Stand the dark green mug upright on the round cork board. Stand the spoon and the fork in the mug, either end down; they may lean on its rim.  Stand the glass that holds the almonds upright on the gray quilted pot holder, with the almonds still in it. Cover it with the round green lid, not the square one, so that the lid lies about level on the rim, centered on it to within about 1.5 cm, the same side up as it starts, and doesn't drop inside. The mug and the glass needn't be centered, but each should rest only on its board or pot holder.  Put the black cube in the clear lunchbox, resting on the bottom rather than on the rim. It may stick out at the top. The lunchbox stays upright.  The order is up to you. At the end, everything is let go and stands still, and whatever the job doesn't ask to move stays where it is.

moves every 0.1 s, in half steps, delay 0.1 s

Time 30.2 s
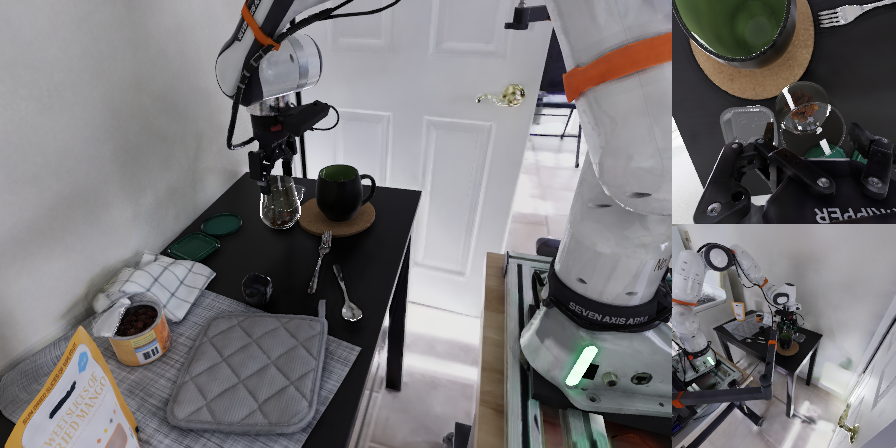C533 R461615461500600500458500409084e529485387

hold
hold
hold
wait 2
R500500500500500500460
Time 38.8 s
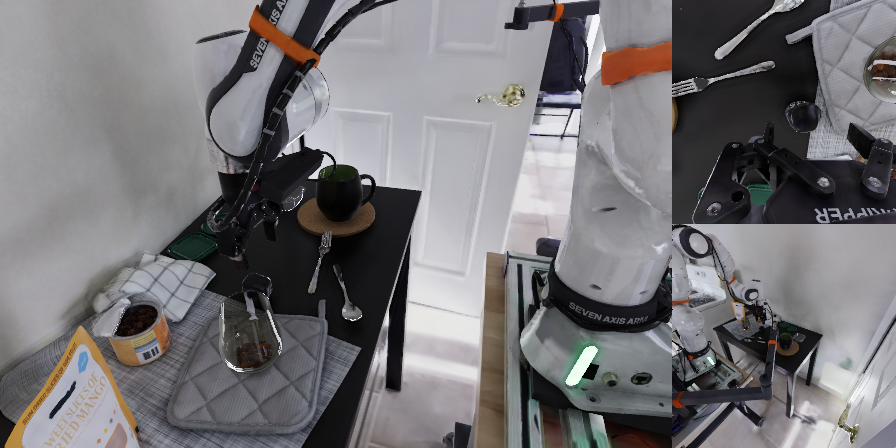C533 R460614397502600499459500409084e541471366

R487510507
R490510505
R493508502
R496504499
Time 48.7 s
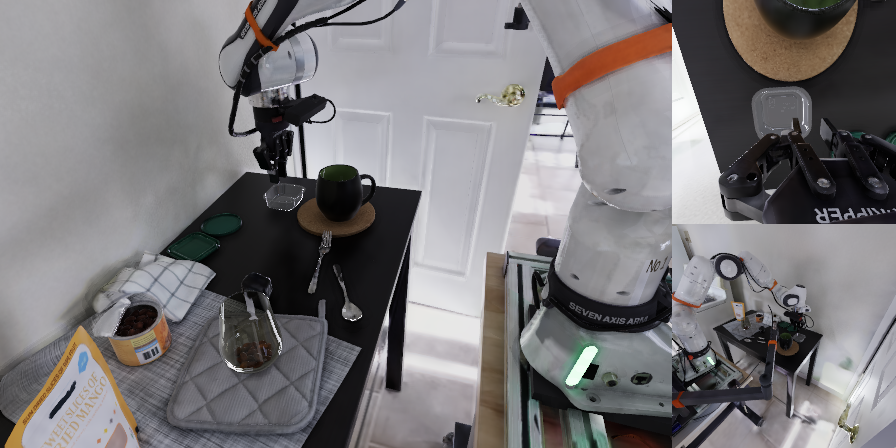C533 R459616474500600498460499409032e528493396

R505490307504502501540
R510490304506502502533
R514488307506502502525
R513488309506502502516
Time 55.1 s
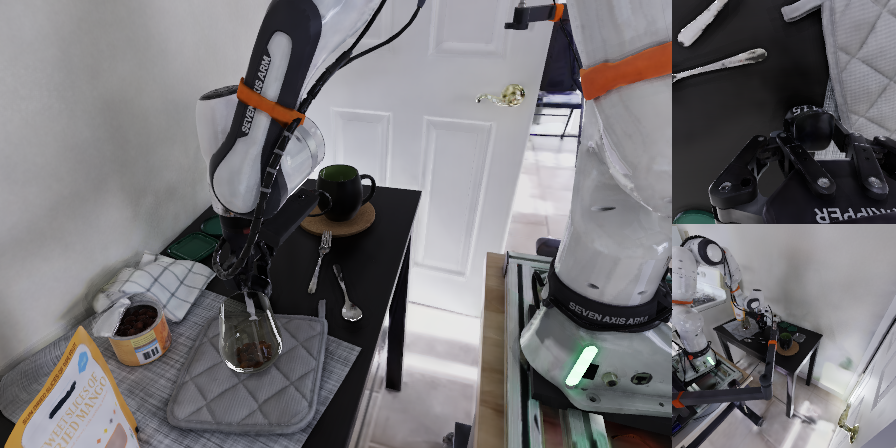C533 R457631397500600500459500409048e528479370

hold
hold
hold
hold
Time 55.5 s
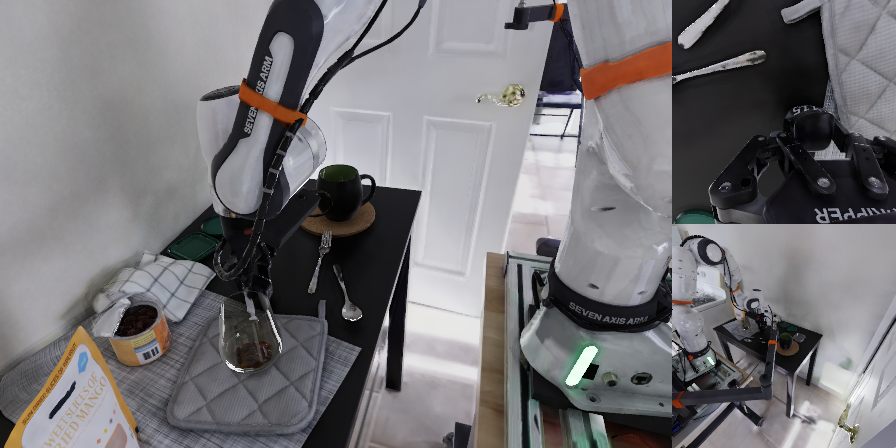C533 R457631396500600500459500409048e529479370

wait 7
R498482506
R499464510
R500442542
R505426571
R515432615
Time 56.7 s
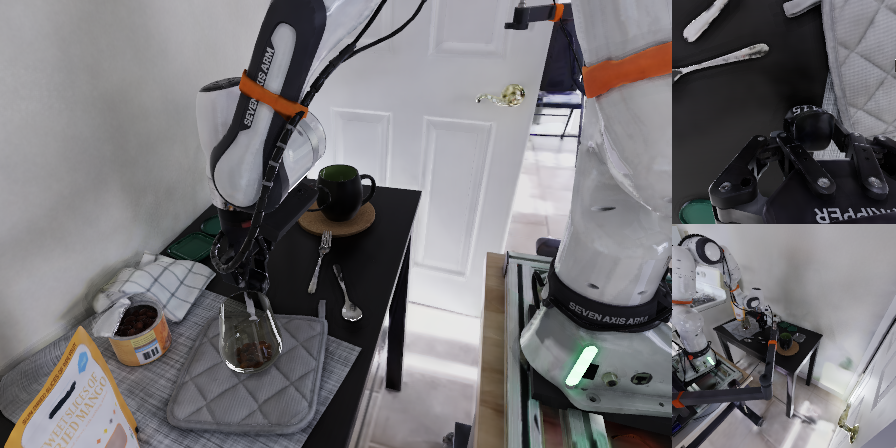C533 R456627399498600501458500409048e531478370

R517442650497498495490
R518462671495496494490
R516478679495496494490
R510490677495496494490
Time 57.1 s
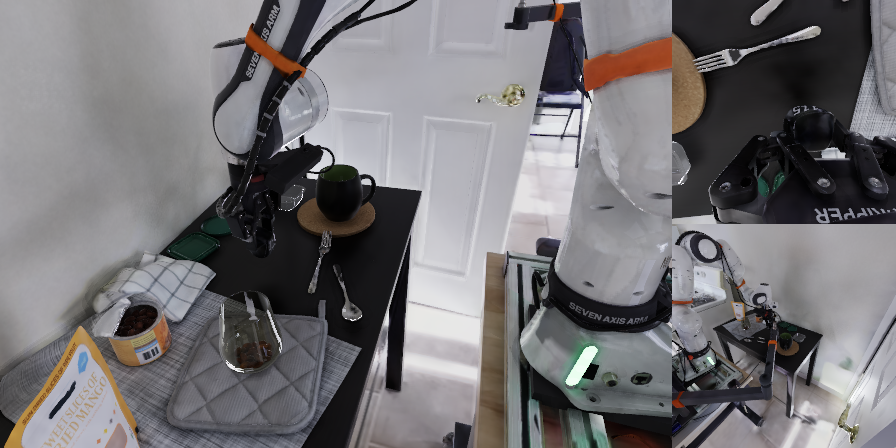C533 R458618420498600503457501410048e535476374

R502502675494496494490
R497508673493496496490
R492512673493496496490
R492514675492496498490
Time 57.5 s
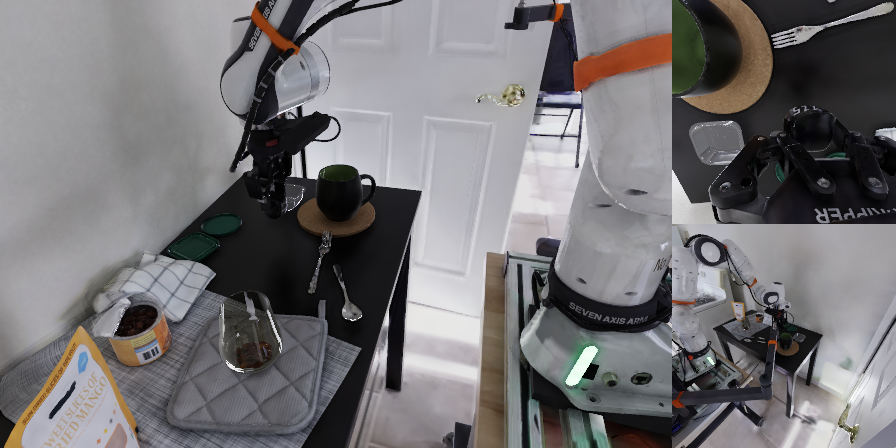C533 R461614447499600504457503410048e535479383

R490516675490496497490
R488518660490496499490
R486522646490496499490
R483530610490494499490
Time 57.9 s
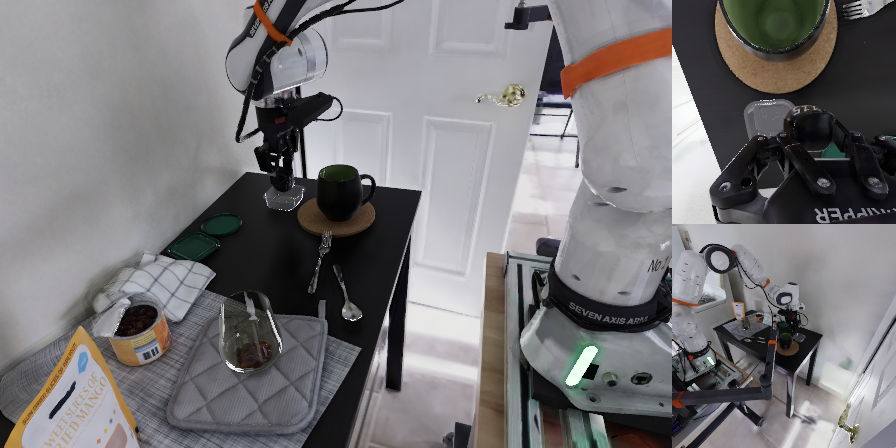C533 R463613472500600504457504410048e532487393

R480534578489494501490
R479534542491494501490
R480528517491496501490
R484522504491496501490
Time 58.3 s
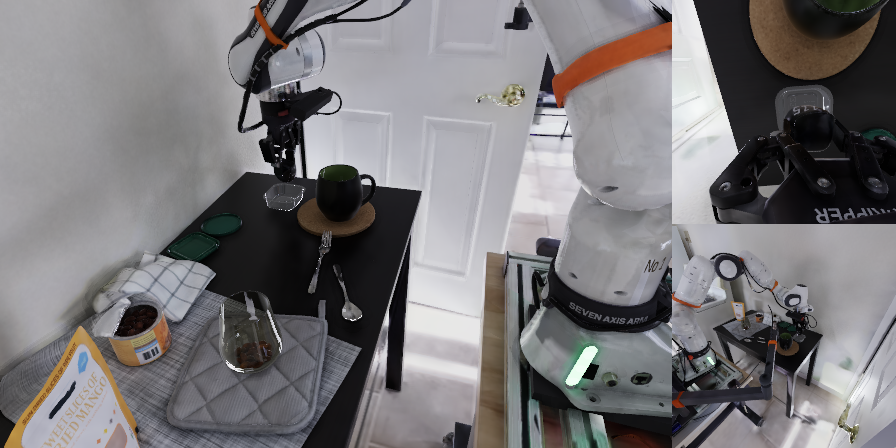C533 R463615484501600504457504410048e530494400

R488516498489496501490
R489512495489496501490
R491514495489496501490
R492514498493498502490
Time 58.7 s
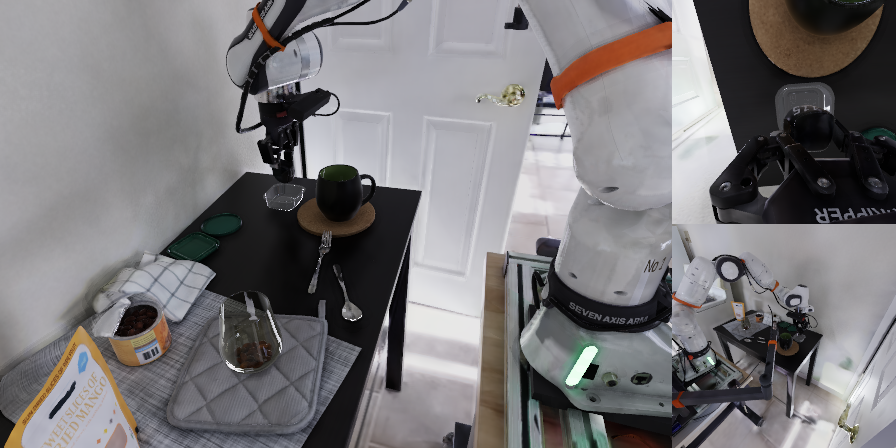C533 R462615485501600503458503409048e529495401

R496512501
R497508501
hold
hold
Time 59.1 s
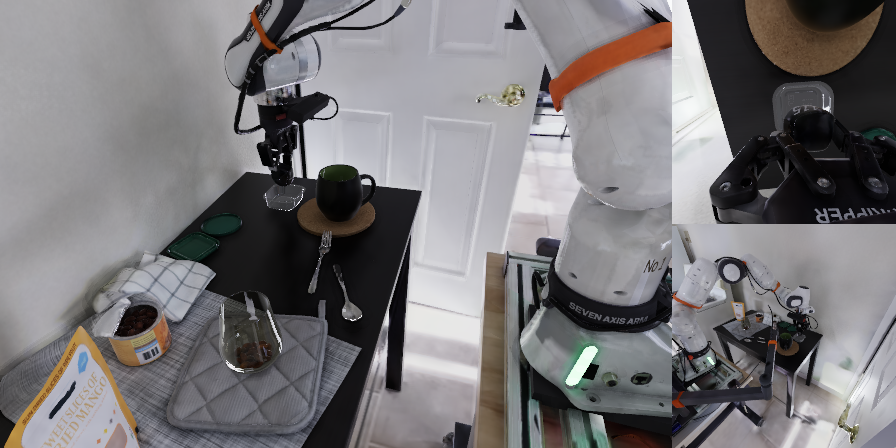C533 R461617485501600501459501409048e528497402

R499496497
R501496496
R501496496
R503498497
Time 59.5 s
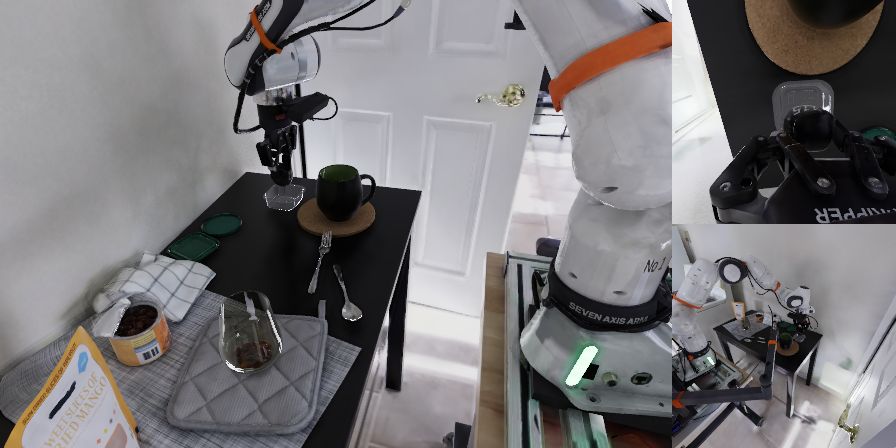C533 R461617485500600500459500409048e528498402

R503498497
R503498497
R503498497
R503498497
R503512499
R504526499
R504550499
R501570503
R498572508
R493566510
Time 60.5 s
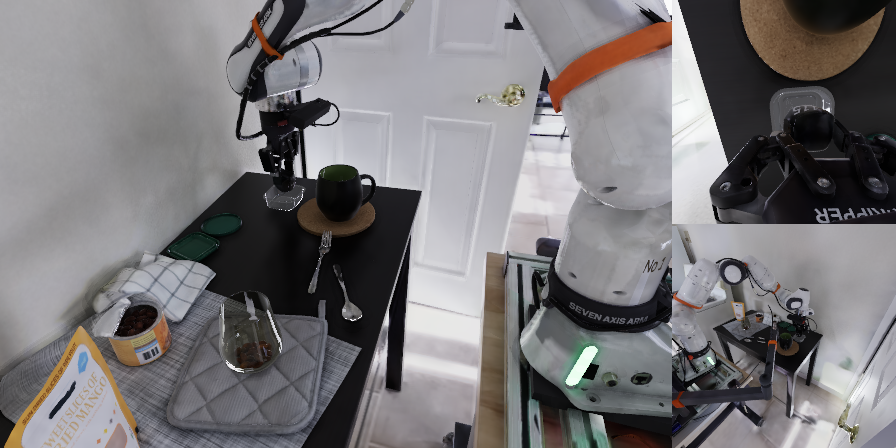C533 R462622483501600499458499409048e528499403

R492546512
R490526514
R488512513
R487506515
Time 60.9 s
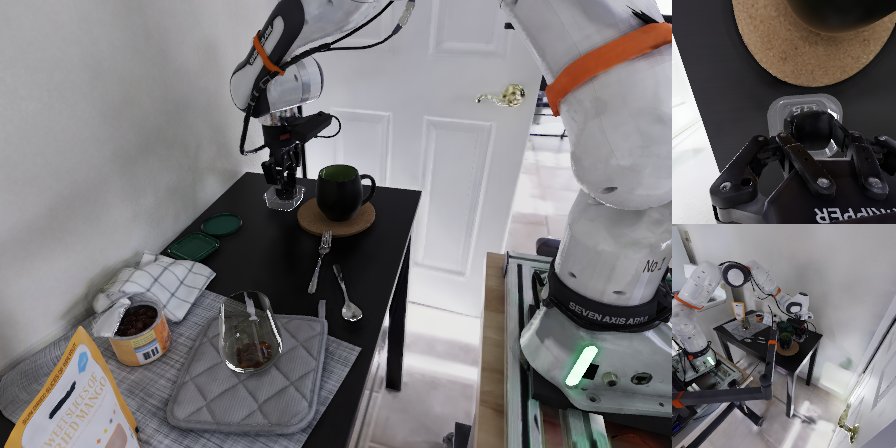C533 R463628483502600499458499409048e526502404

R487506515
R490508512
R493508508
R496508505
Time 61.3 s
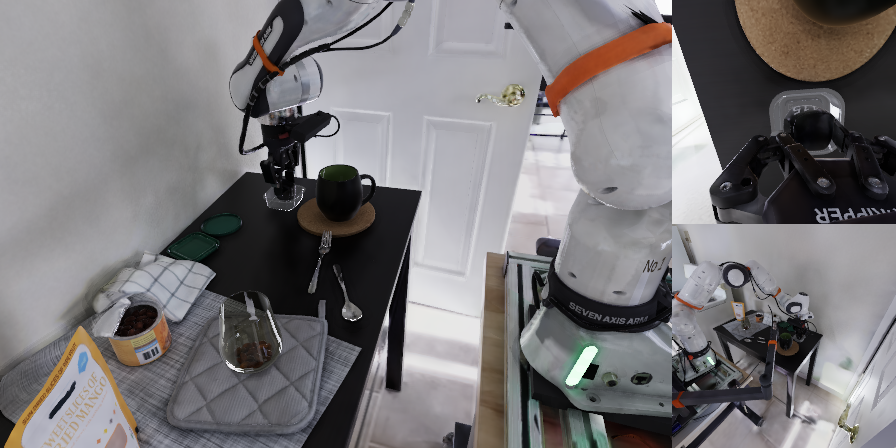C533 R461628484500600500458500409048e526502404

R497506503
R499502502
hold
hold
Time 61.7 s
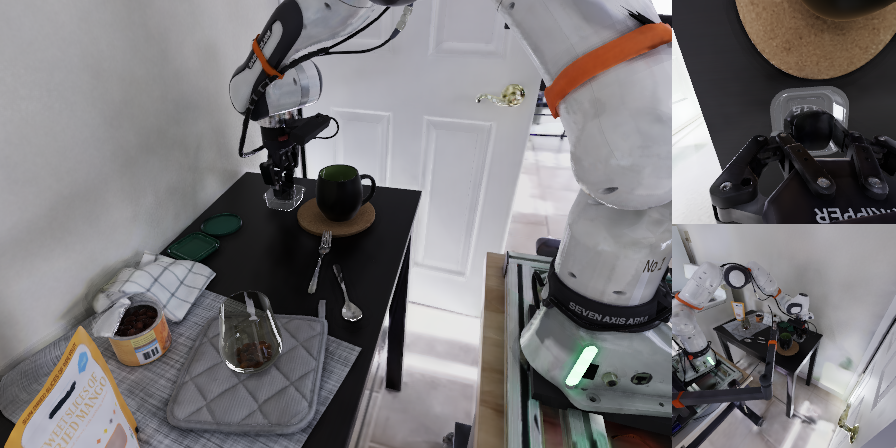C533 R461629485500600500458501409048e526504405

R501496498
R501498498
R501498496
R503498497
R503498497
R503498497
R503498497498500499536
R503498497498500499536
R503498497498500499536
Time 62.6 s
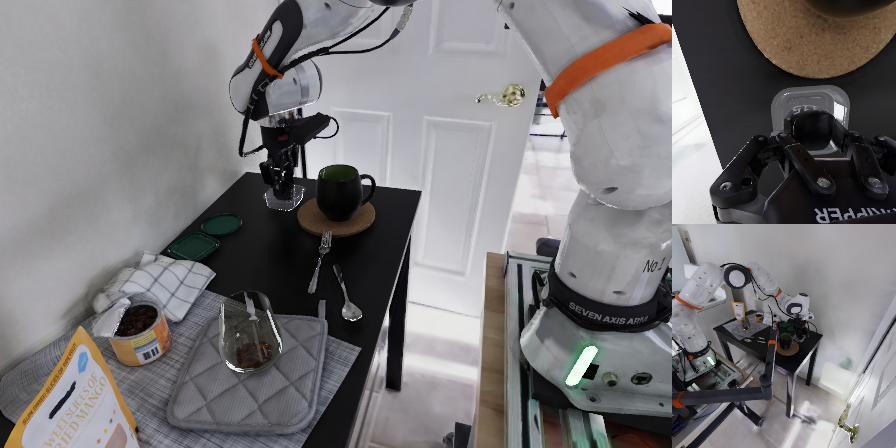C533 R461629485500600501458500409051e526504405

R503498497498500499529
R503498497498500499521
R503498497498500499512
R501498496
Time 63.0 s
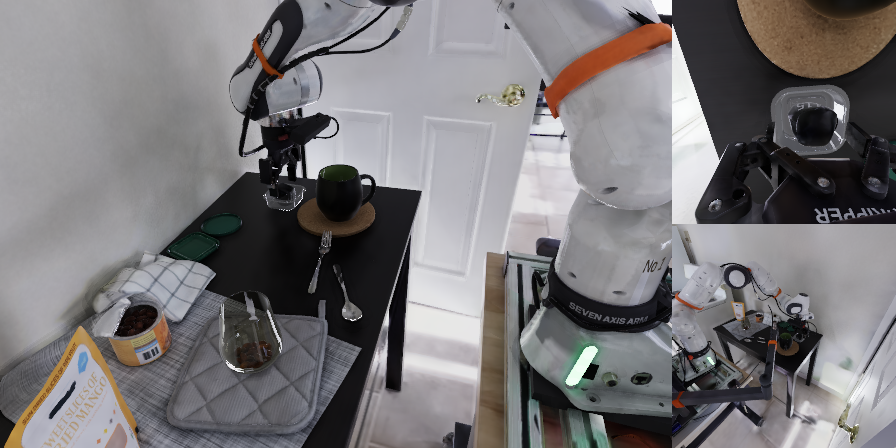C533 R461629485500600500458500409082e526504405

R501498496
R501498496
hold
hold
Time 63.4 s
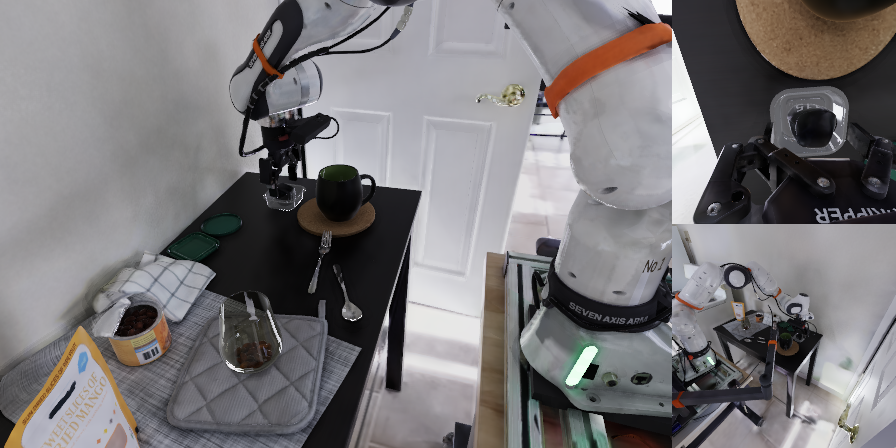C533 R461629485500600500458500409084e526504405

hold
hold
hold
R500480500
R500462500
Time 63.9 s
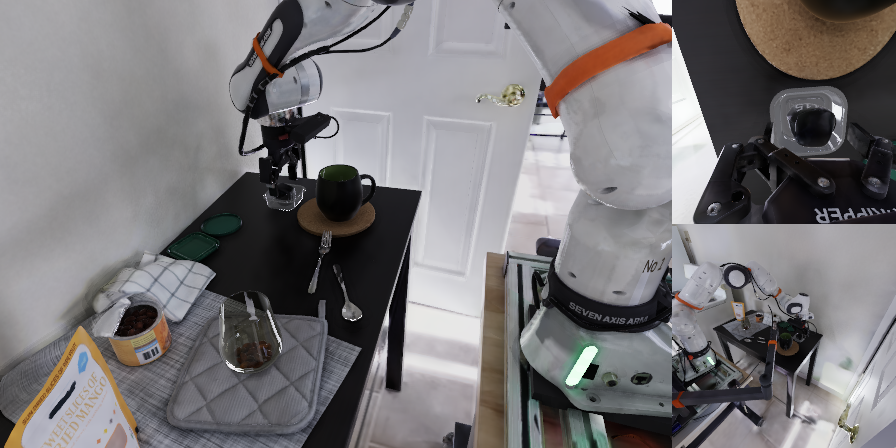C533 R461629485500600500458500409084e526503405

R499448497502498501500
R497440495502496501500
R482456471502490501500
R466476448502486501500
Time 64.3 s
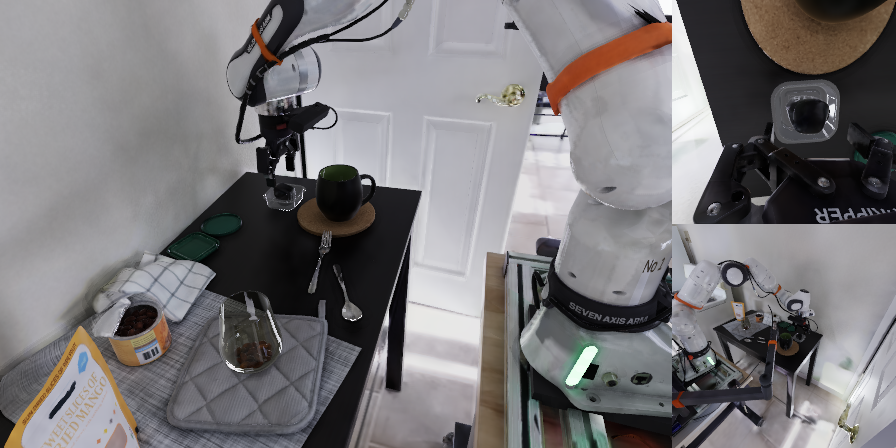C533 R460622485499600500459499409084e527500403

R440496410503474503500
R419508383505466506500
R413518377508464507500
R415522384510466507500
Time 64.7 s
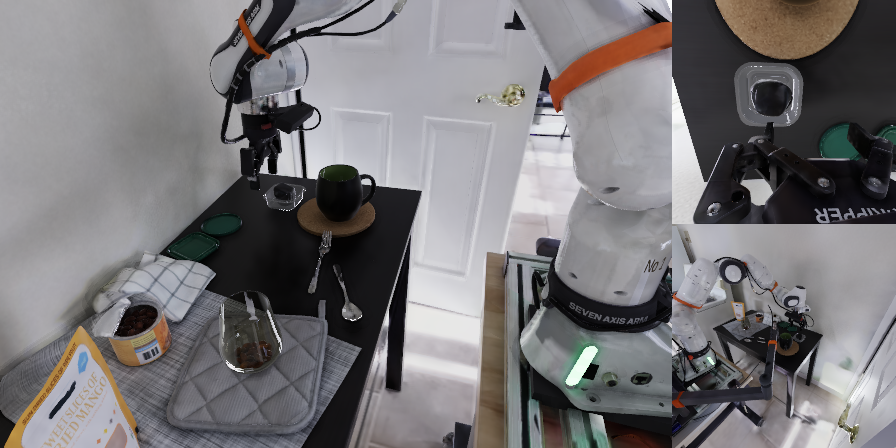C533 R449620472496600497471496405084e526497400

R446528418510476503500
R471534453510484501500
R493526487511490499500
R504520508511494499500
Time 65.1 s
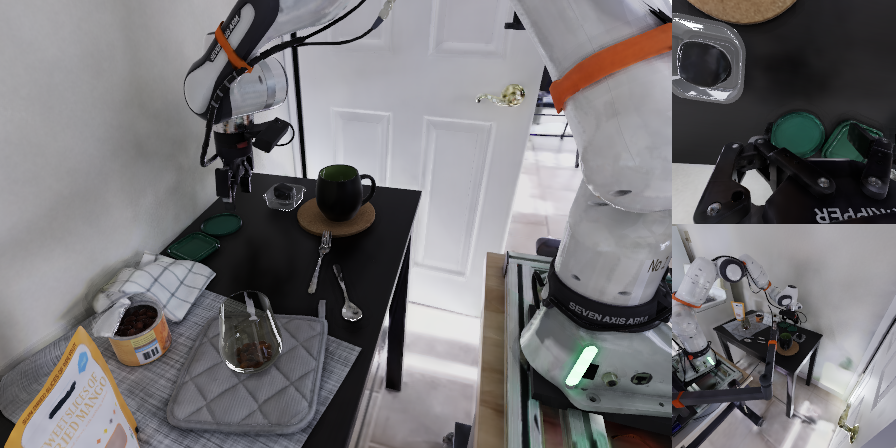C533 R439623457493600497482496402084e523497395

R506516514508496500500
R504514514508498500500
R504512514508498500500
R502512513508498500500
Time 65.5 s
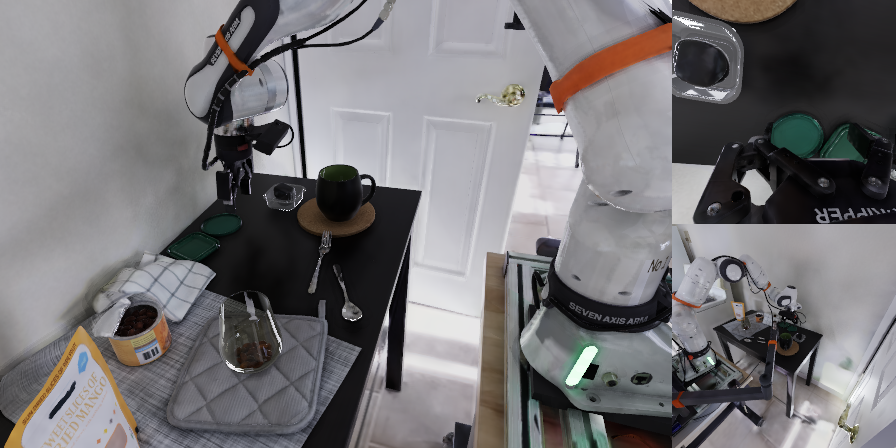C533 R439623457493600498484497401084e523497395

R503512509507500498500
R504510508
R500506506
R499504504
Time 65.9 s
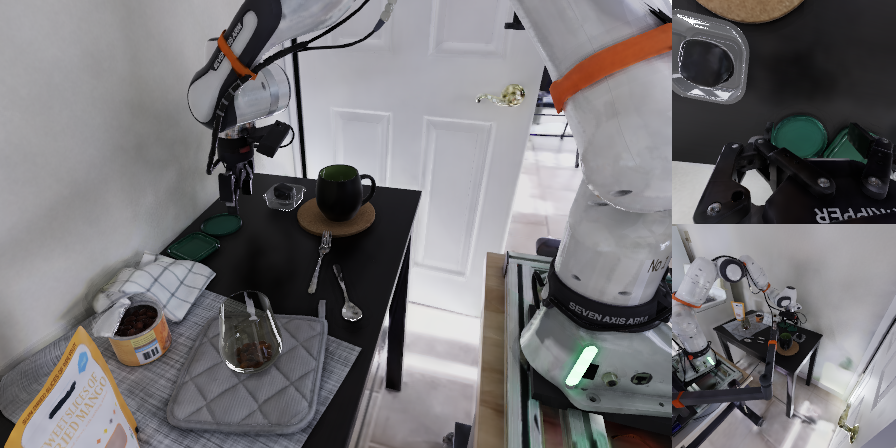C533 R440624458493600500485499401084e523497395

R497502501
R496502501
R496500499
R496500501
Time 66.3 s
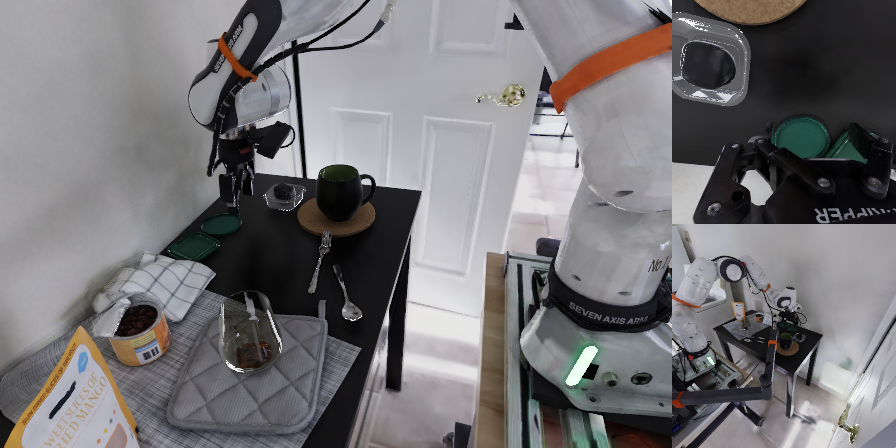C533 R440625459494600501484500401084e523497395

hold
hold
hold
hold
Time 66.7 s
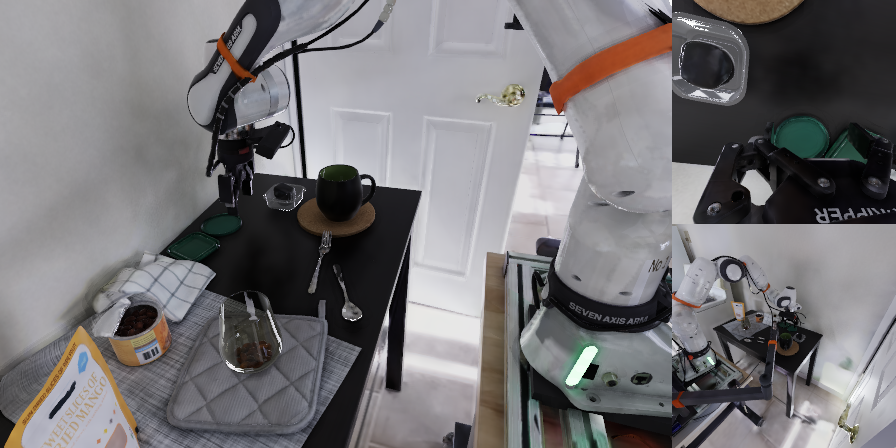C533 R440625458494600501484500401084e523497395

hold
hold
hold
hold
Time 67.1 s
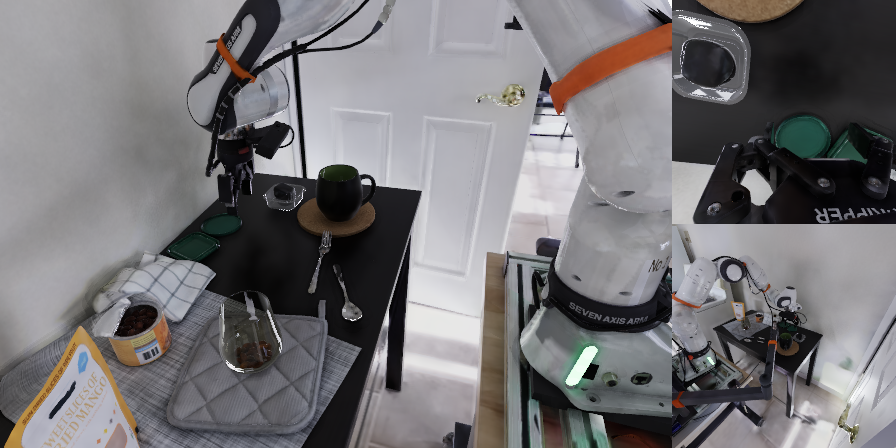C533 R439625459494600501484500401084e522498395

hold
R498510499
R496520499
R489540501
R484558504
R474564504
R467564506
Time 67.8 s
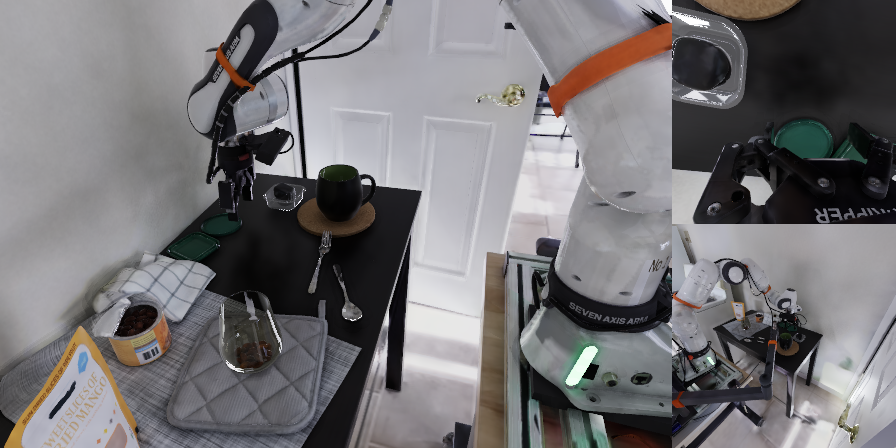C533 R439629459495600501484500401084e521500396

R465548506
R467532506
R470520508
R473512506
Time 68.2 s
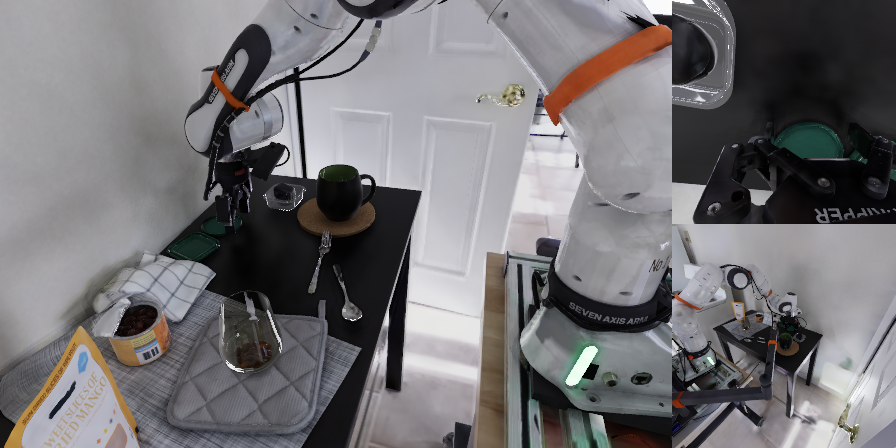C533 R436637459495600501484500401084e517507398

R480508504
R487506502
R492504500
R494504498
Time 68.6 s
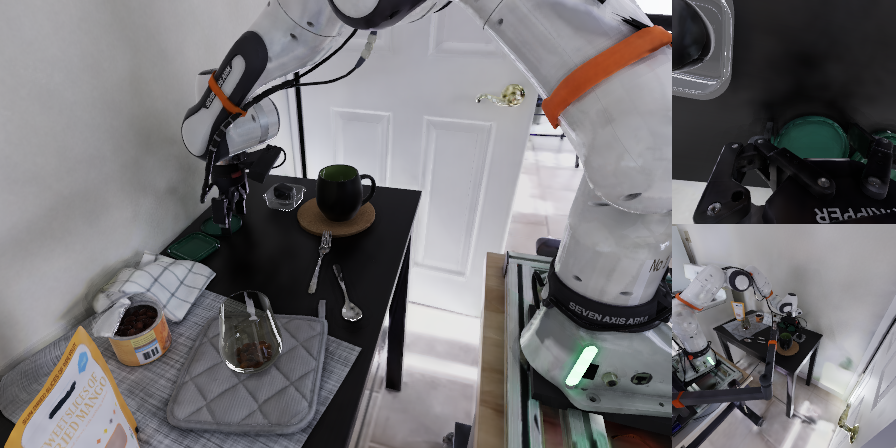C533 R433639460494600501484500401084e516510398

R497504497
R497504497
R497504497
R499504497
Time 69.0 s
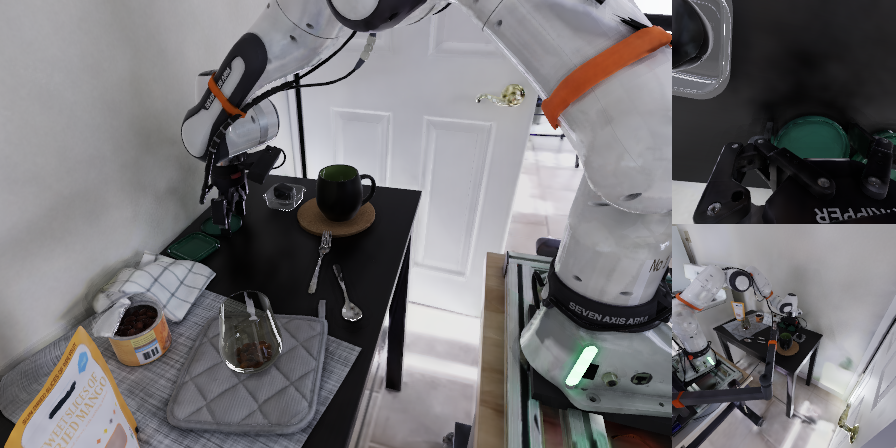C533 R433639460494600501484500401084e516510398

R499504497
hold
hold
hold
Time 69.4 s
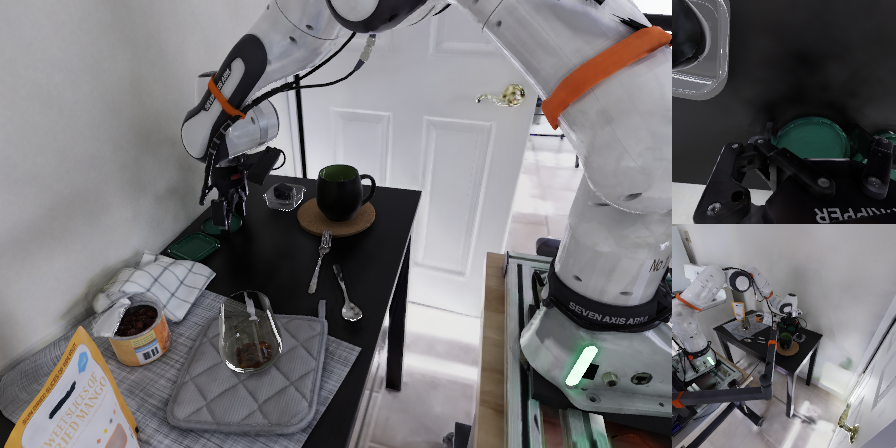C533 R433640460494600501484500401084e516511398

hold
hold
hold
R499500502499500502478
R499500502499500502478
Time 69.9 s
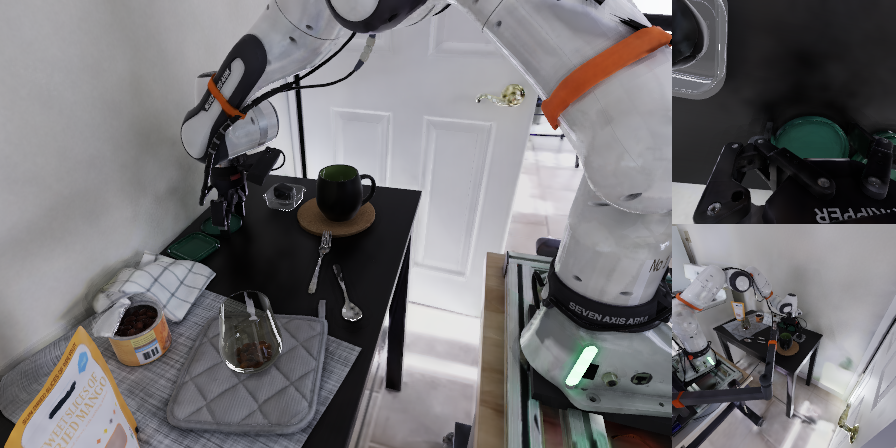C533 R433640460494600501484500401082e516511398

R500502500499498502481
R503504497500498500484
R503504497500498500484
R503504497500498500484
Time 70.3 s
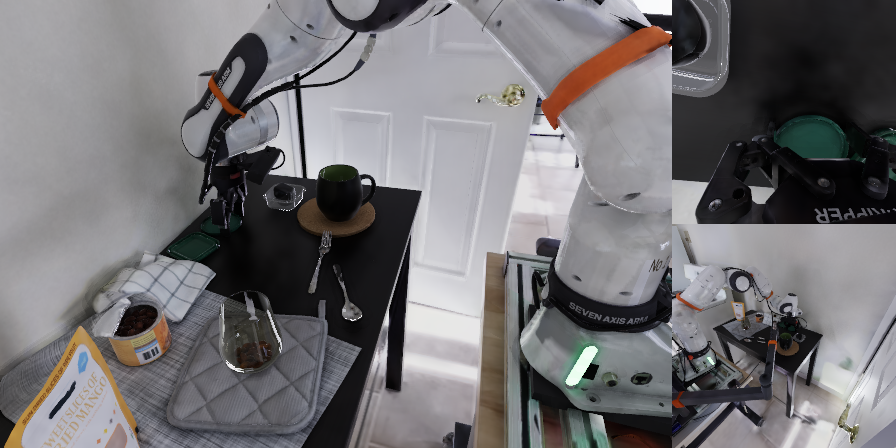C533 R432639460493600501484500401079e516510399

R503504497
R503504497
R503504497
R505504497
R505504497
R505504497
R505504497
R505502497
R509492497
R514480494
R523446486
R532414477
R539372449
R543340423
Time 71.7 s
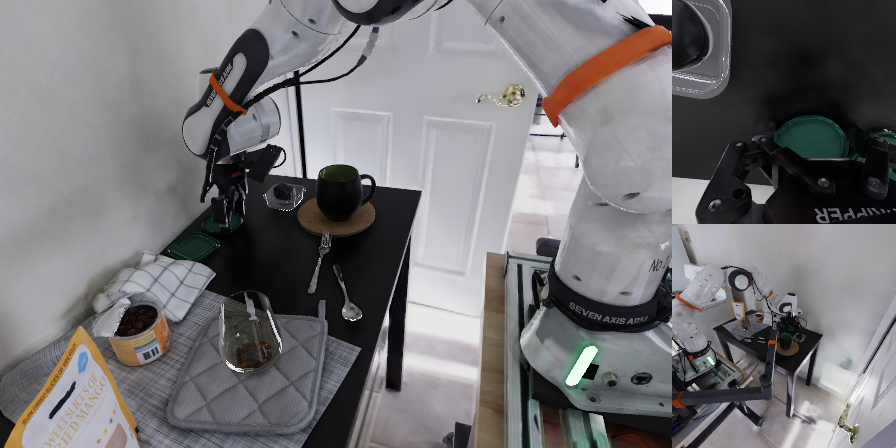C533 R434636459493600501484500401079e518507397

R552344380
R562362346
R575394318499502496490
R580418309499504496490
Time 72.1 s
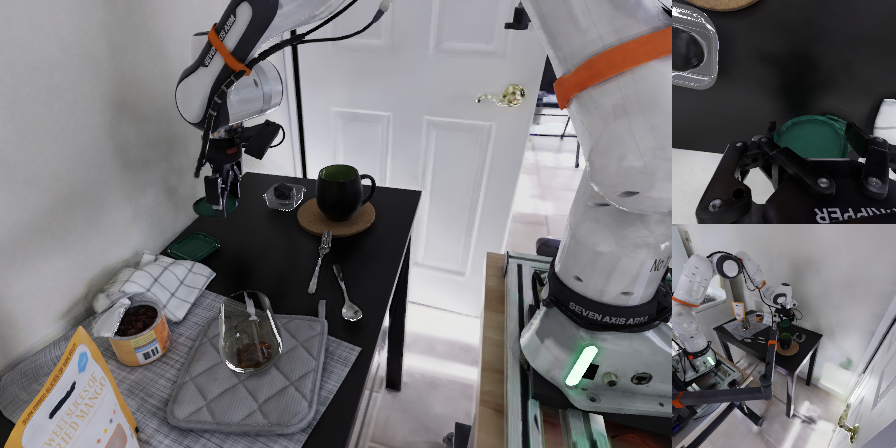C533 R436619446492600501486500401079e525491389

R582434310501506496490
R582440316501506498490
R578442321503506499490
R575440324502506501490
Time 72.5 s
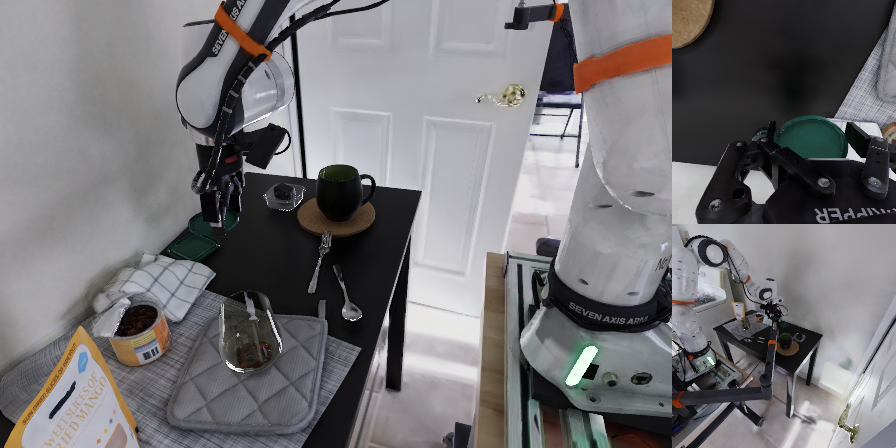C533 R443612417494600500487499401079e533478377

R575440326502506501490
R572440328502506501490
R571440331503506503490
R569442333503508503490
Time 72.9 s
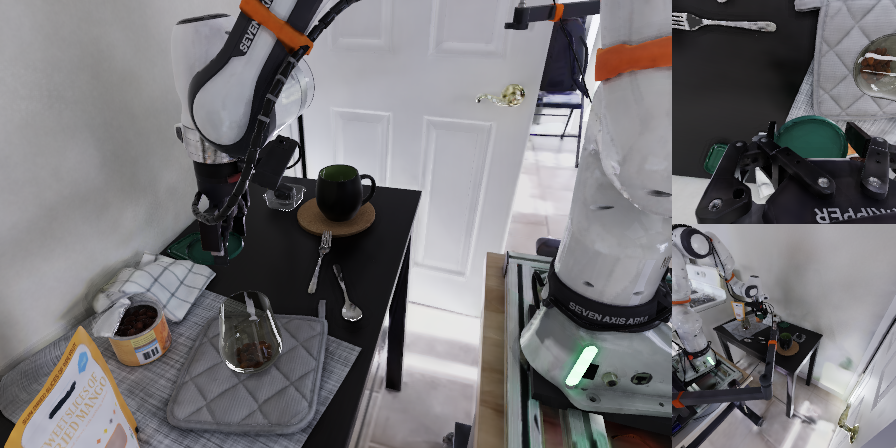C533 R451608390494600500487499401079e543469366

R564448348503508503490
R558452365501508503490
R547464403501506503490
R535476435501506503490
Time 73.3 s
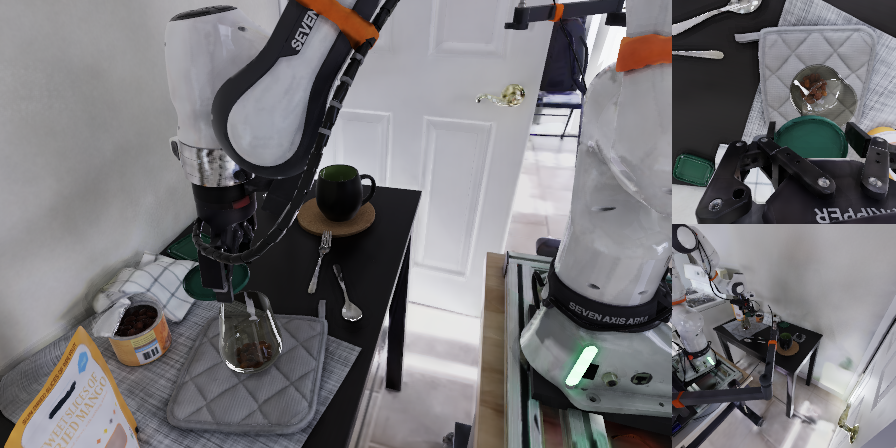C533 R459603366494600500487499401078e553465358

R522482469501508503490
R512484489501508503490
R506484500501508503490
R503482503501506503490
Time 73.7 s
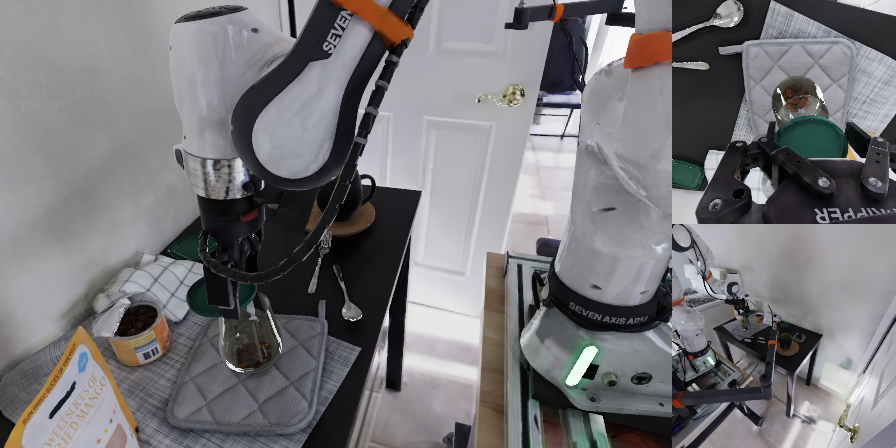C533 R462603360494600500487500401078e557464356

R503482503502506501490
R503482503502506501490
R503482503
R506486502
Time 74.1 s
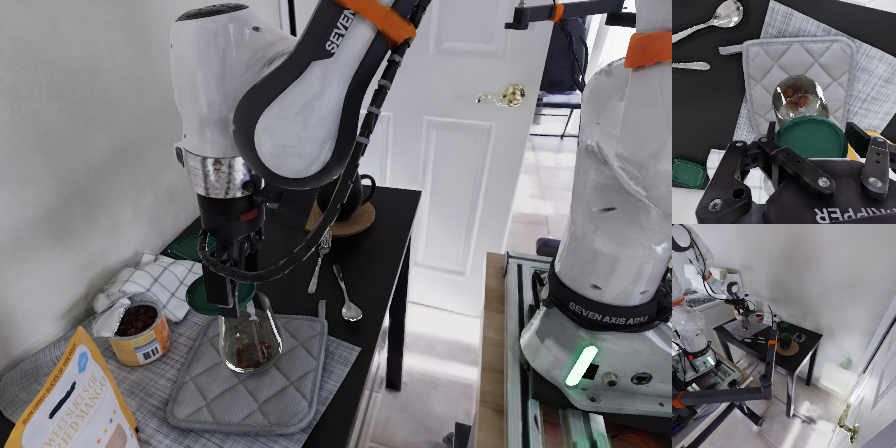C533 R461602360493600501485500401078e558464356

R506492502
R508496502
R504500501
hold
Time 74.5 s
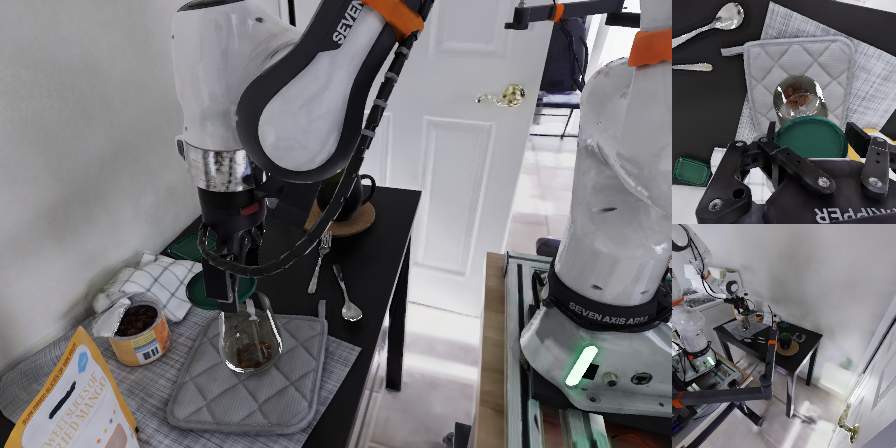C533 R462600360493600502484500401078e559463355

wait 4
R496502499
R496502499
R496502499
R496502501
R506512500
R515522498
R527538500
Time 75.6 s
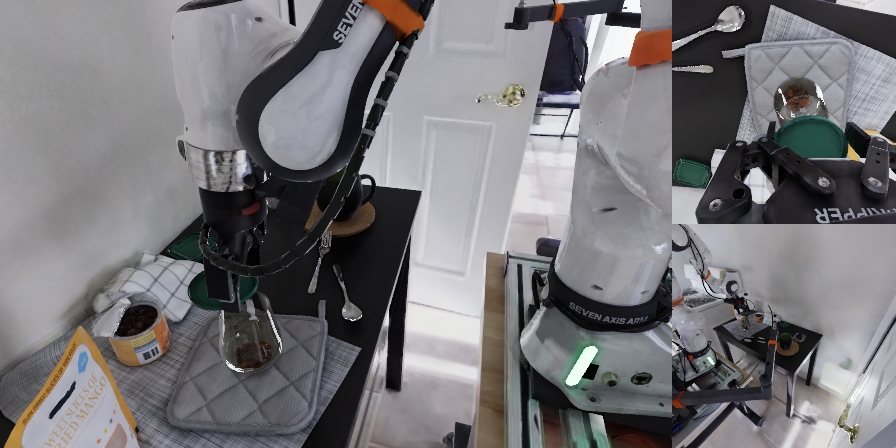C533 R463600360494600502484500401078e559463355

R536554499
R527554500
R516548501
R506532502
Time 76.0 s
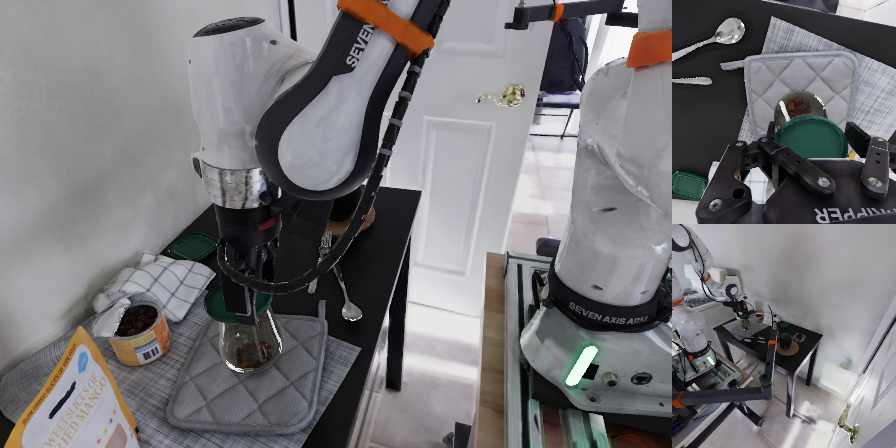C533 R467606360495600501484501401078e558464356

R497520501
R496510501
R495506503
R495504503
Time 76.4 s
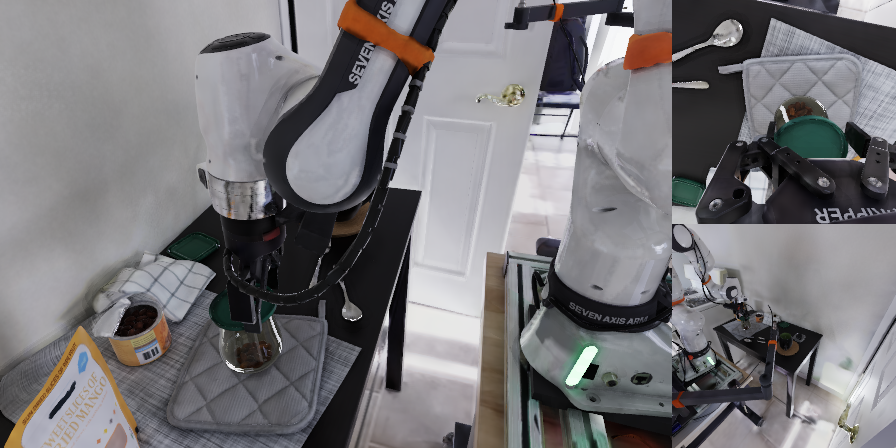C533 R468609359496600501485501401078e556464356

R495504503
R499506502
R501506503
R501504503
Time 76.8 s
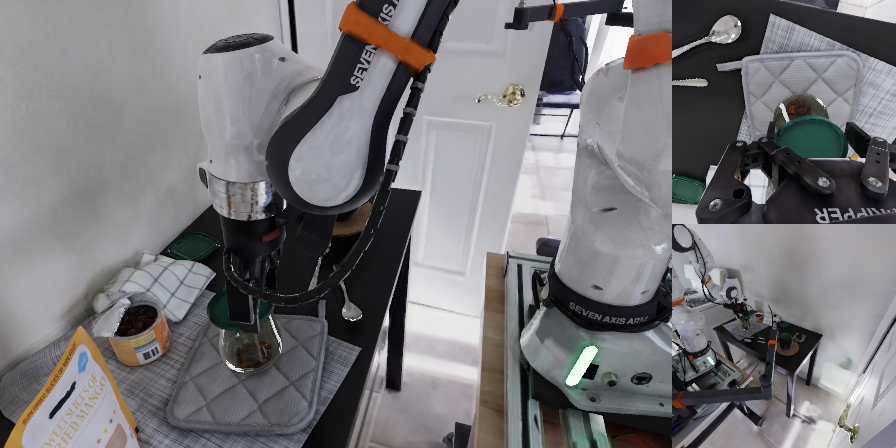C533 R467609359494600501484500401078e556464356

hold
hold
hold
hold
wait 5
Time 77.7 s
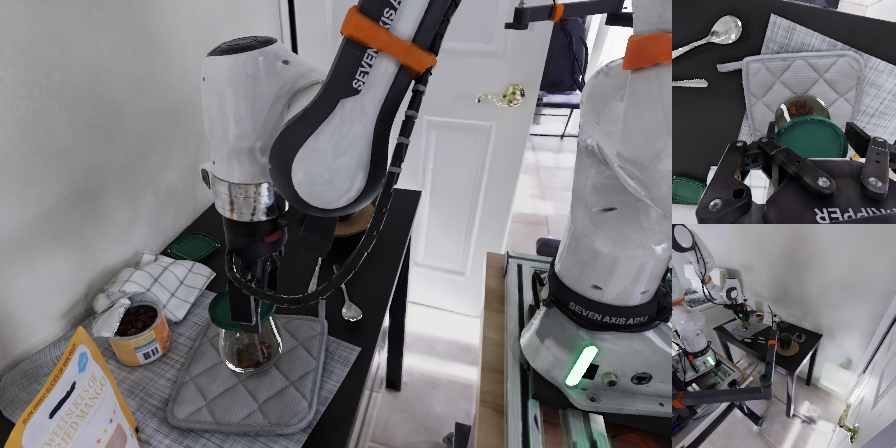C533 R468610360493600501484500401078e555464356

hold
R501500498500500500514
R501500498500500500505
R501500498500500500505
hold
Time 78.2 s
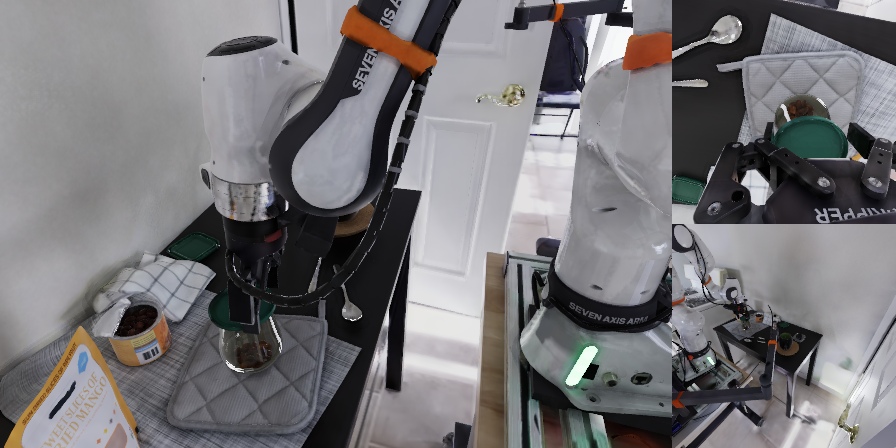C533 R468610360493600501484500401083e556464356

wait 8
R509490499
R516482496
R526456510497508497500
R537428522495516496500
R554418561487540488500
R569416595481558481500
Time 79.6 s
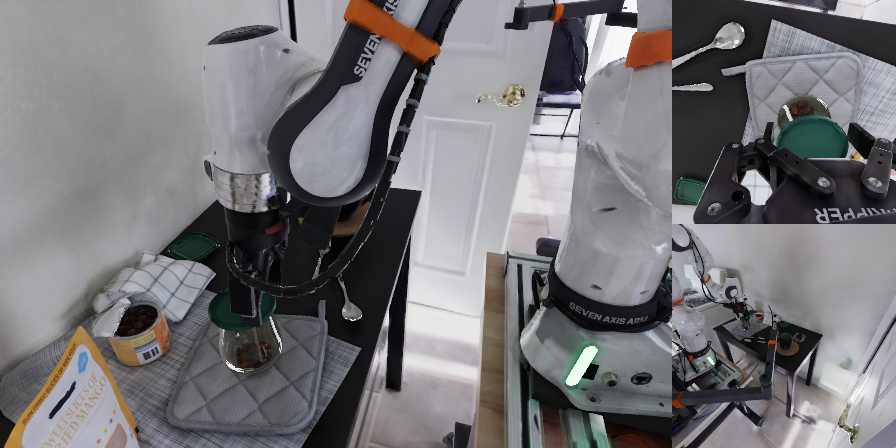C533 R469606362495600501479500402083e559463356

R580436621474576477500
R579458631470588474500
R573494623467594473500
R563522614465596470500
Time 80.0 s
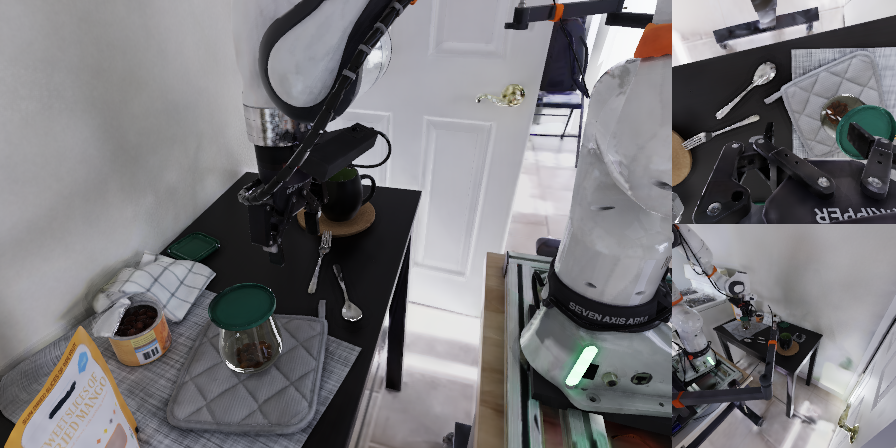C533 R479598378503600493450496414083e569462356

R552560602463596470500
R543590597463596470500
R531608583467584473500
R524614572470570476500
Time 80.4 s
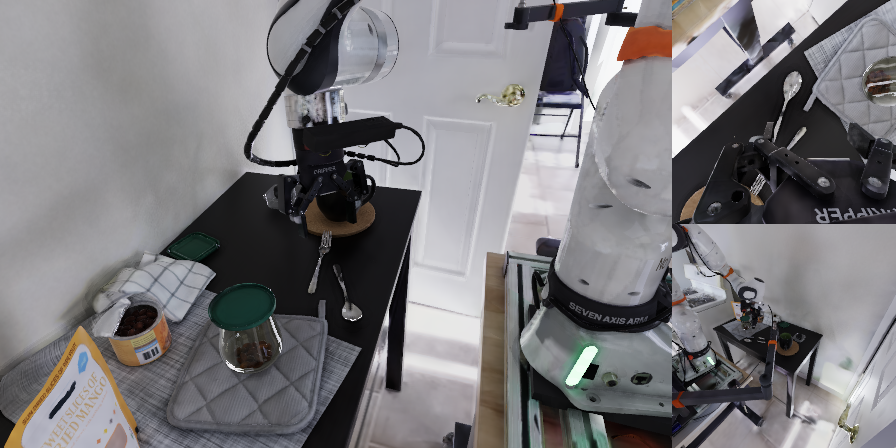C533 R492605399508596474411495454083e562464365

R509594551476548482500
R498572535483532488500
R486540517489518495500
R482516505492510498500
